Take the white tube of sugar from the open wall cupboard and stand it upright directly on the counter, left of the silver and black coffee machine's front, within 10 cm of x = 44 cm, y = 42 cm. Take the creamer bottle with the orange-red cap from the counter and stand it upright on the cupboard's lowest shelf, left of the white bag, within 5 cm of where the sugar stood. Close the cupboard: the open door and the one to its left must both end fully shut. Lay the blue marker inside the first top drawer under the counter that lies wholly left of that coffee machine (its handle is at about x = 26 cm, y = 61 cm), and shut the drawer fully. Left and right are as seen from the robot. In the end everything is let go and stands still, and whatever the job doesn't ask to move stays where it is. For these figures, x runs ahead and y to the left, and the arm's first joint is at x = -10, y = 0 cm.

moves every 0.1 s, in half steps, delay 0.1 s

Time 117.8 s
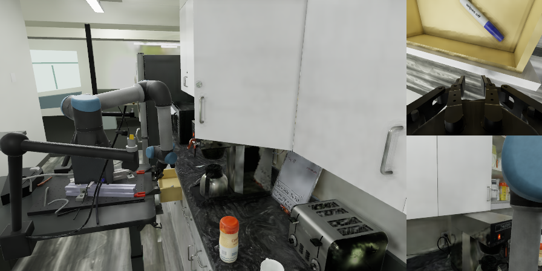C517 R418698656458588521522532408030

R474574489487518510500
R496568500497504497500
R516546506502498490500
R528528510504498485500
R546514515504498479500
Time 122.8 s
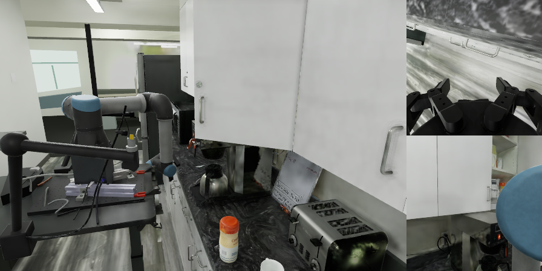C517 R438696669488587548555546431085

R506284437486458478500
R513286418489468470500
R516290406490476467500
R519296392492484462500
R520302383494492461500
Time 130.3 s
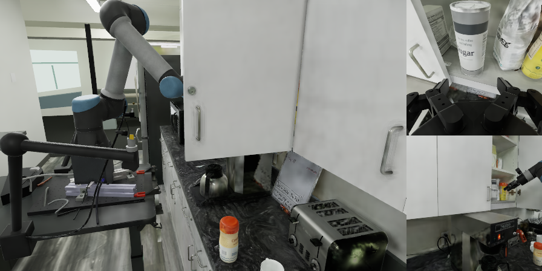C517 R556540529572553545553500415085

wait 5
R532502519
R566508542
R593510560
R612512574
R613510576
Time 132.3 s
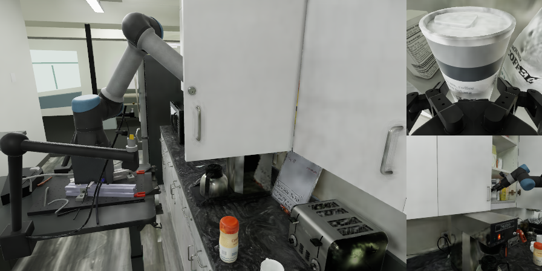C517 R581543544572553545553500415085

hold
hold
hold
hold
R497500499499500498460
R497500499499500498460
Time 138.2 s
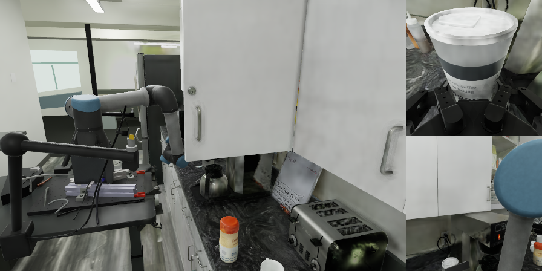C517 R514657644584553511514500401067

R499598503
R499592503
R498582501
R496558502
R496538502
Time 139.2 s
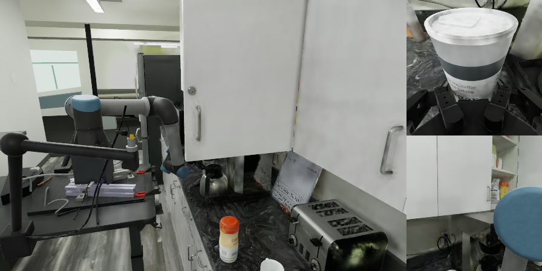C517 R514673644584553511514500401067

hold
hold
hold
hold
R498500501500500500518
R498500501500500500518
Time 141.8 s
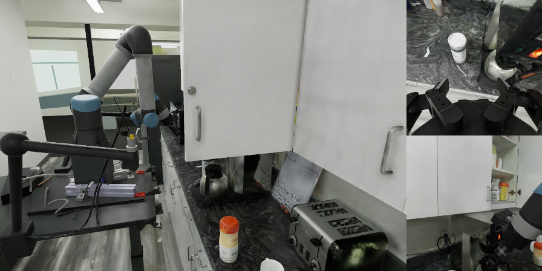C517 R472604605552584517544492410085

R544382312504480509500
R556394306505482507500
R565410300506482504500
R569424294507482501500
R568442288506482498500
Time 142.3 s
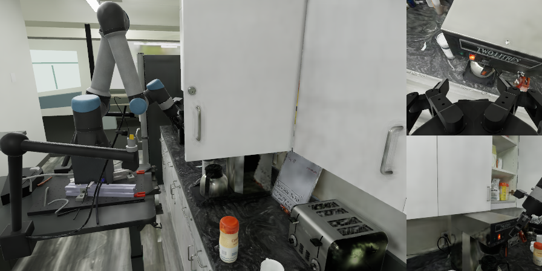C517 R480588577545586524553496415085

R567458284505482496500
R563480282503484492500
R560500279502484488500
R557522278500486485500
R554540279501488482500
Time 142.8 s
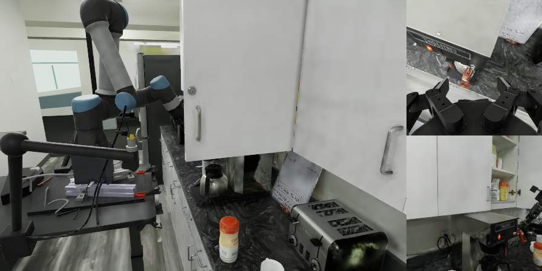C517 R490584545545584530561496421085

R547566284500488480500
R540584289499490478500
R536602295499492477500
R532614299501494476500
R530626306503496477500
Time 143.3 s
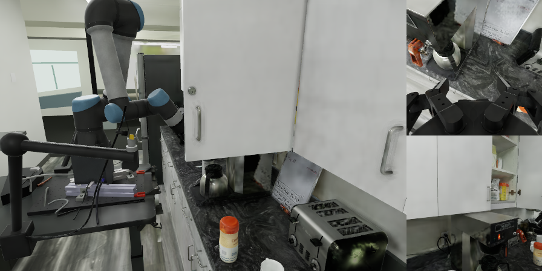C517 R497596514552579533565489425085

R529634309508496477500
R528642316510498478500
R528646321515500478500
R527652325517502480500
R527656330522504480500
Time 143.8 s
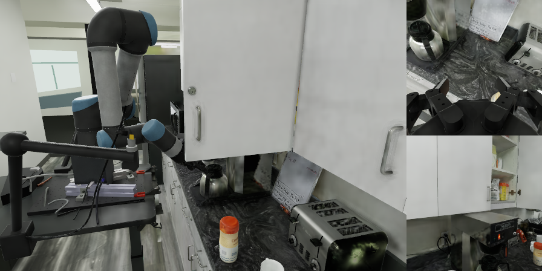C517 R502618485560570539565486425085

R527662334526504480500
R527664339529506481500
R526668343532506482500
R525670346534508483500
R527674349537508484500
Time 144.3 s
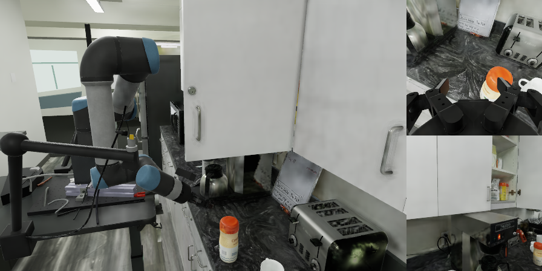C517 R506640463567558546562491422085

R526676352539510483500
R519634387530508489500
R510592422520506491500
R505552455511504495500
R500526474506502498500
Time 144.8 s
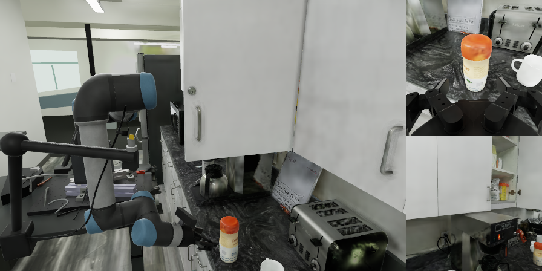C517 R510661446572546552559499419085

R498512486
R496506491
R496504495
R497502497
hold
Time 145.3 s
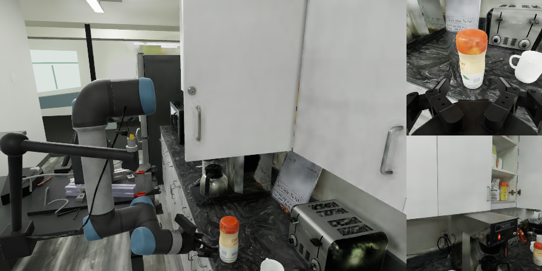C517 R510663445572545552559500419085

hold
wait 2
R527518521
R553540543
R578552560
R594560573
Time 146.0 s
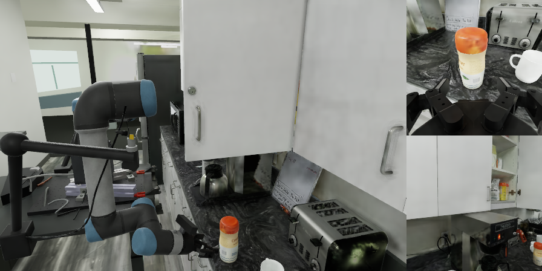C517 R513665447572546552558500419085

R598552576
R597544574
R587534567
R578524560
R556516545
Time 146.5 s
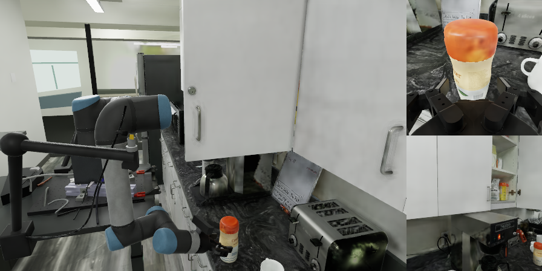C517 R527672457572546552558500419085

R538510532
R523504518
R514502512
R508500508
R504500505
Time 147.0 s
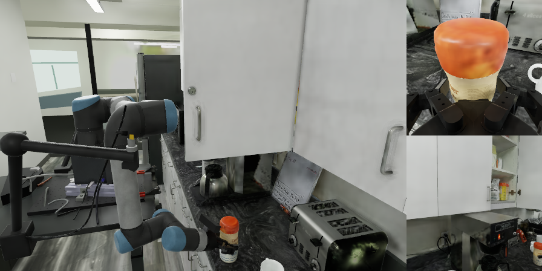C517 R531673460572546552558500419085

hold
hold
hold
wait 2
R499500498500500500460
R499500498500500500460
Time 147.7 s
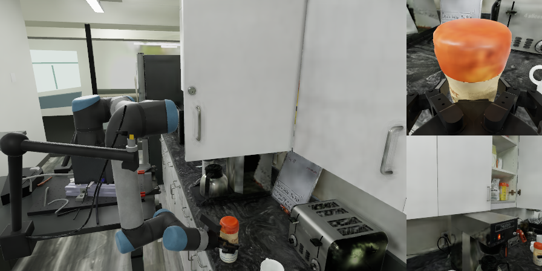C517 R531673461572545552559500419085

R499500498500500500460
hold
R499500498500500500460
R499500498500500500460
R499500498500500500460
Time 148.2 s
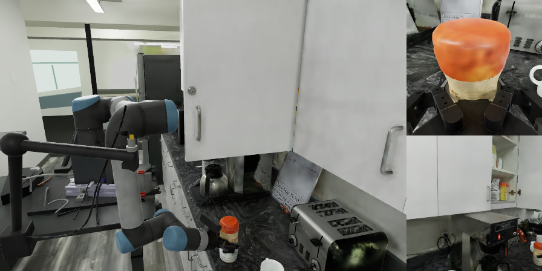C517 R531673461572545553559500419073

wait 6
R504462509
R507424521
R517382549
R528352575
R535332596
R539322612
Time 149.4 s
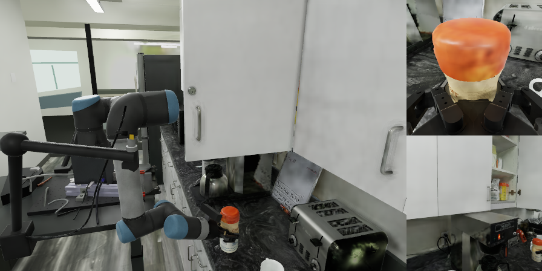C517 R533660467572545552559501419073

R541316617500502500490
R543314621
R543312621
R543310621
R542308619
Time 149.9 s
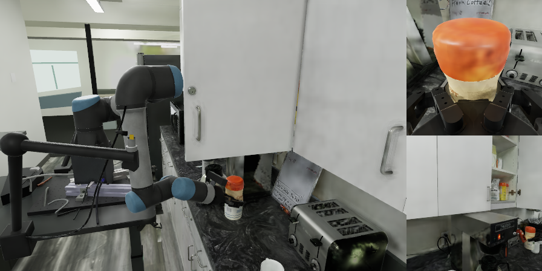C517 R539633484572546552558501418073

R541308617
R542306615
R542304613
R542302608
R541300606
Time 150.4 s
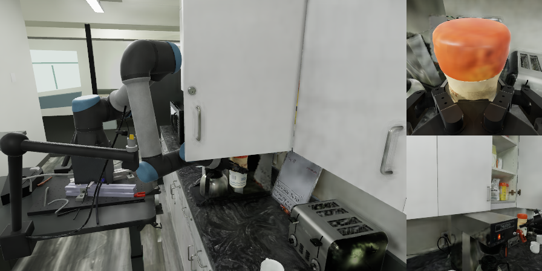C517 R546605501572546552558501418073

R541298602
R540298598
R539296596499502498490
R539294592
R539294592499506498490
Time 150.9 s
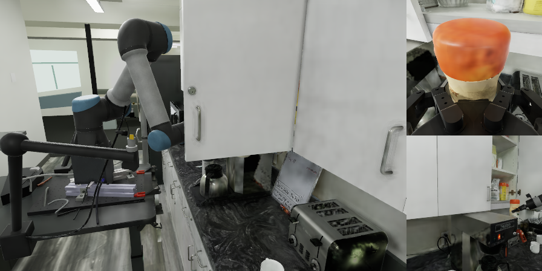C517 R552576515573546551557501418073

R539294590499508498490
R539292590499516498490
R539292590499522498490
R528338571499518498490
R519386550499514498490
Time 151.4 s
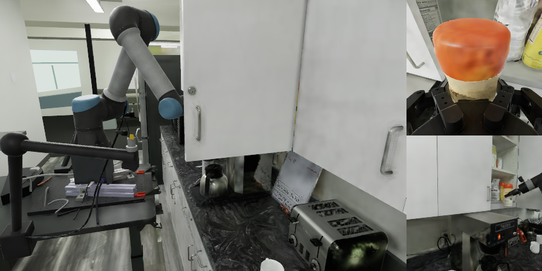C517 R558546527576546546551501414073

R511430530499508498490
R505460517
R503476512
R503484507
R502488506
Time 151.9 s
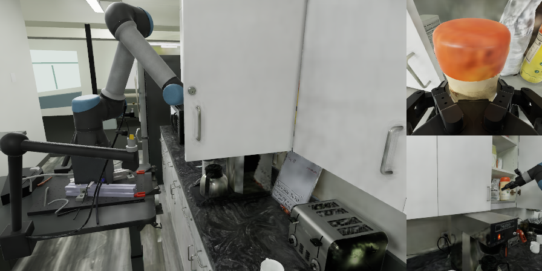C517 R559539531578546543548501412073

R502492504
hold
hold
hold
hold
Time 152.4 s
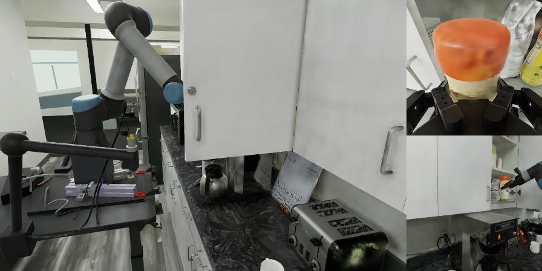C517 R559538531578546543548500412073

hold
hold
hold
hold
hold
R499504498
R499504498
R499504498
R499504498
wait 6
R531502517
R562504534
R588506549
R607506561
R610506564
R607506563
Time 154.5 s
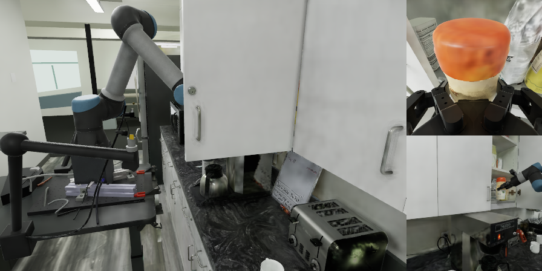C517 R570539537578546543548500412073

R600504562
R594504558
R577508548
R560514539
R540512527
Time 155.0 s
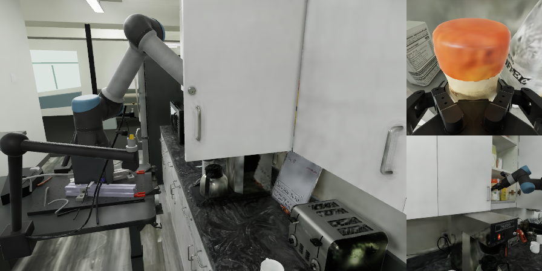C517 R583541544578546543548500412073

R523508518
R514502512
R508500508
R505498507
R503496507
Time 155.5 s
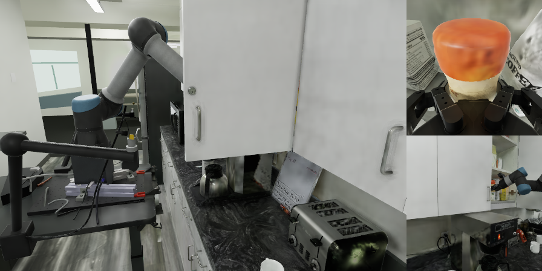C517 R586542546578546543548500412073

R502496506
R502496504
hold
hold
hold
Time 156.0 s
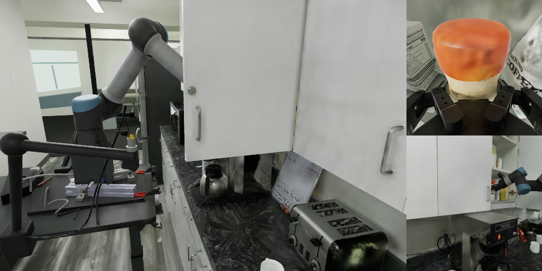C517 R586542546578546543548500412073

hold
R500500500500500500514
R500500500500500500512
R500500500500500500512
R500500500500500500512
R500500500500500500509
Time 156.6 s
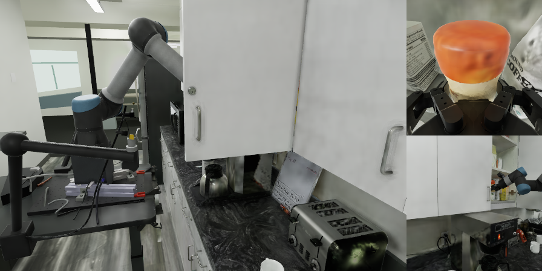C517 R586542546578546543548500412085

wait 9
R469498483
R440496467
R397490448499498503500
R364484432498498505500
R338480417497498508500
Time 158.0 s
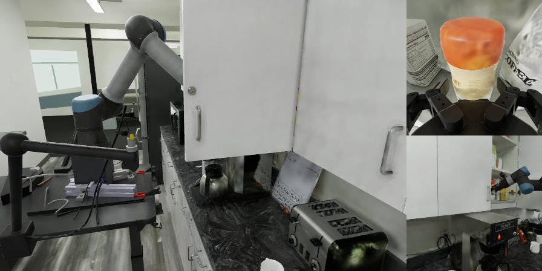C517 R579541543577546543549500413084

R321478407495498509500
R314476397495498509500
R309478390497500508500
R312478385497500508500
R314478380499500507500
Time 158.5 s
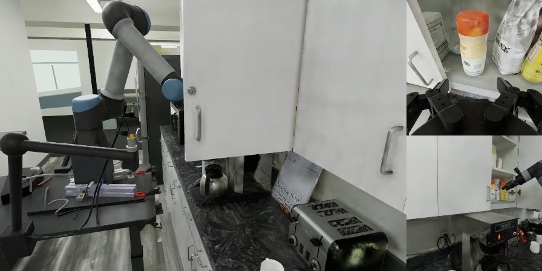C517 R552537528575551543550500413084

R316478374499500507500
R317478372
R320480368
R322480367500502504500
R323480367
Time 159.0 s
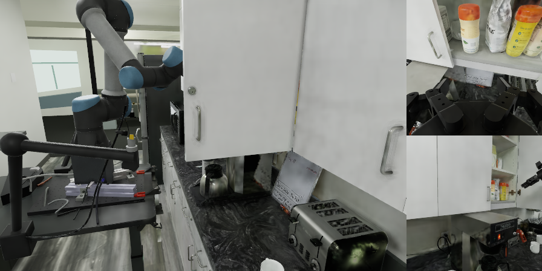C517 R525534508573554543550501413084

R325480366
R328480362
R329480360501502502500
R336478355
R340474351
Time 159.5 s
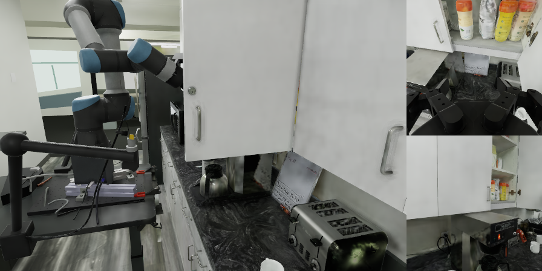C517 R500531486572555542549502413084

R352468341
R361466333501500502500
R383462322501498502500
R400458312498496501500
R436454304498492501500
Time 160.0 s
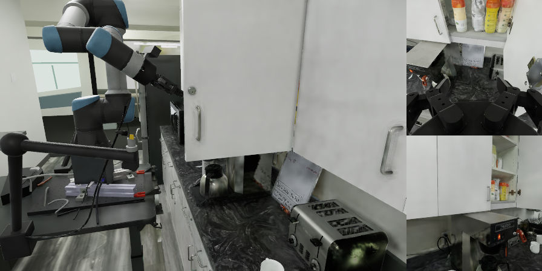C517 R480526461571556542549503413084

R468452298497490499500
R515450302497488499500
R553450308496488500500
R590448329496484500500
R616446348496482500500
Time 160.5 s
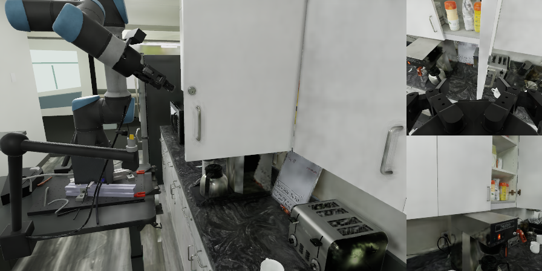C517 R480518432569556545554501416084

R635440394497476499500
R648436434497474499500
R642438496500472500500
R633440541501472502500
R597456550501478502500
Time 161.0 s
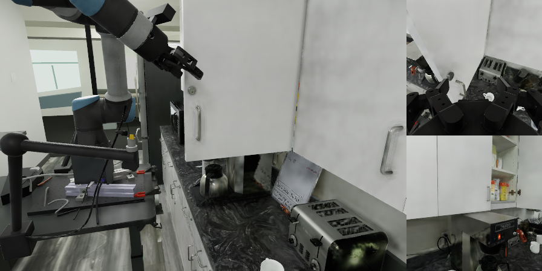C517 R500509420563557553565499424084

R564472542501486502500
R535486526501492502500
R517494514
R507498506
R503500503
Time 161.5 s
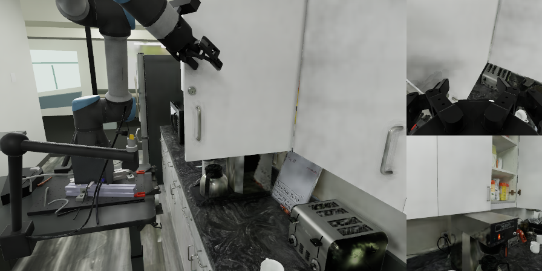C517 R508505426559557557569500428084

hold
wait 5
R493500520
R487502540
R480500565500504500500
R476498582
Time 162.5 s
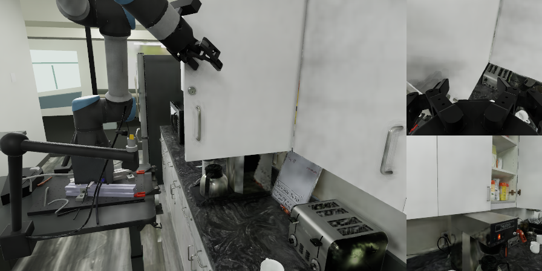C517 R507506428559557557569501428084

R476498597497506499500
R478498607
R482498621498506501500
R484496631
R491496641498506501500
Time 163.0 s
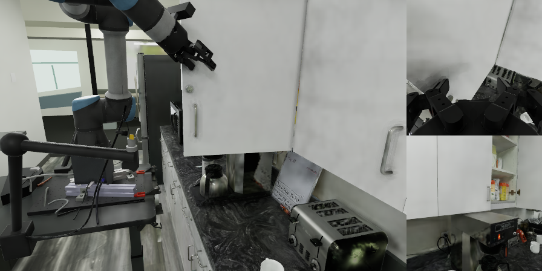C517 R504506443560558555567501426084

R496496648498506501500
R502498653498508501500
R509498657498508501500
R517498658498510501500
R524498657498512501500
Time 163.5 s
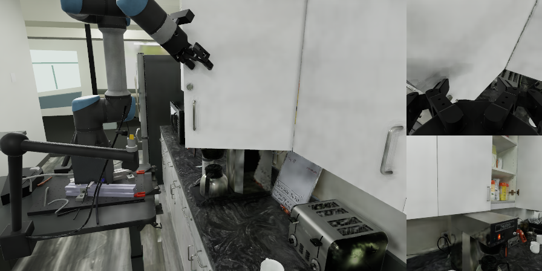C517 R504506465562559552564501423084

R531498654498514501500
R537498654500516500500
R545498651499518498500
R550498648499520498500
R559496644499522498500
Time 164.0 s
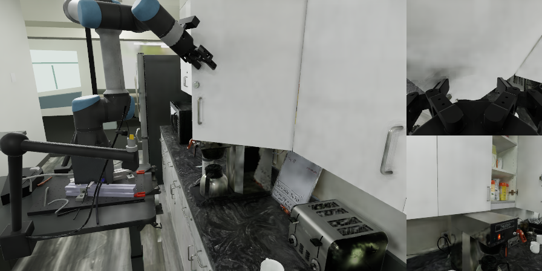C517 R510506488565560547558501418084

R564496640500522500500
R573496636500524500500
R578496632500524500500
R587496626498524501500
R591498622500524500500
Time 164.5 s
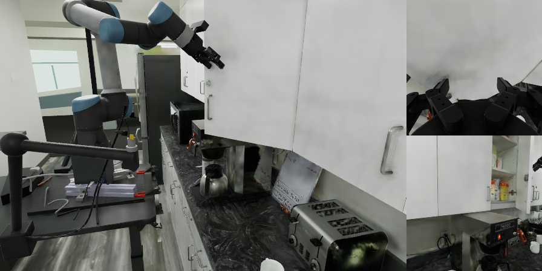C517 R521505508570560538547500412084

R599500614500524500500
R605500609500524500500
R610498601500524500500
R612496594500524500500
R612496583500522500500
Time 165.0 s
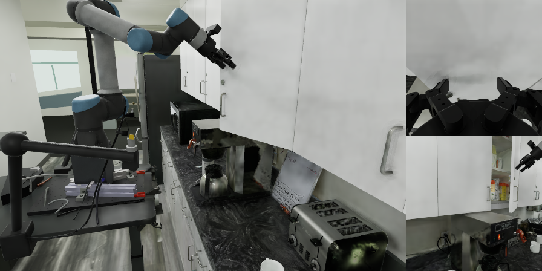C517 R536506524574561529536500407084

R608496575500520500500
R601496563500518500500
R595496555500516500500
R584496544500514500500
R577496537500514500500
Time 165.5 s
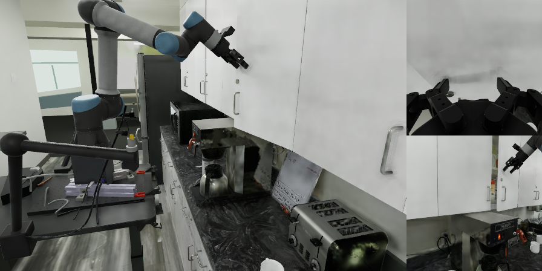C517 R552506534576562521527501404084

R567498530499512498500
R560498524499510498500
R554498520499510498500
R549498518500508500500
R536496513
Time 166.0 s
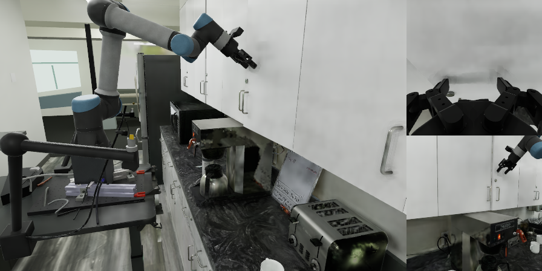C517 R561506538577561517521500402084

R524496509
R513498505
R506498504
R503498503
hold
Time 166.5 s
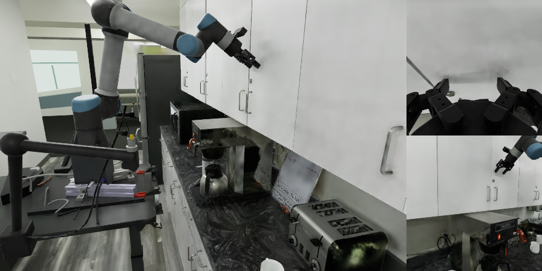C517 R564506539577562515519501402084

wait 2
R500498500
R503498501
R504498500
R505498502
R507496501
R506496499
R508494499
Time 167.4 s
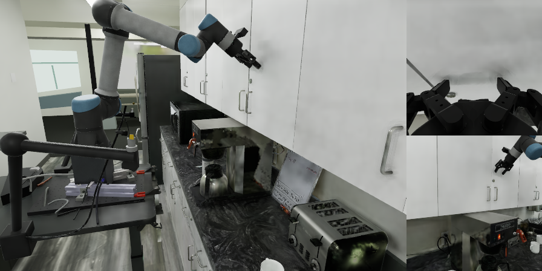C517 R565506539577562516519501402085

R508494499
R500500500
R500500500
R496500500
R496500500
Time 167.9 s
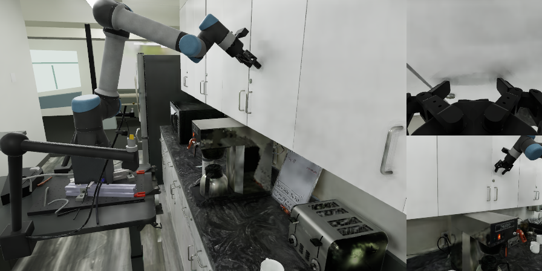C517 R566506539577562515519501402085

R496500500
R496500500
R496500500
R496500500
R459494491
R422488481
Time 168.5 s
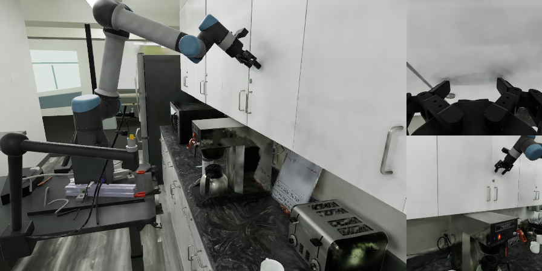C517 R565507539577562515519501402085

R390484471
R370480464
R394484471
R426488479
R457494486
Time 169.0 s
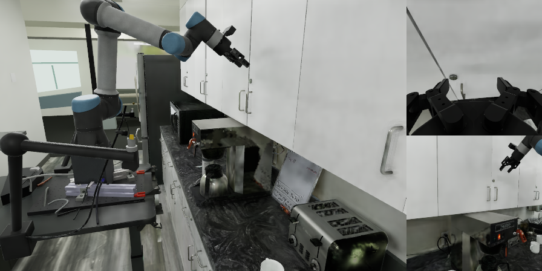C517 R550504536577562516520501402084

R479496492
R491498493
R496498495
R498500496
hold
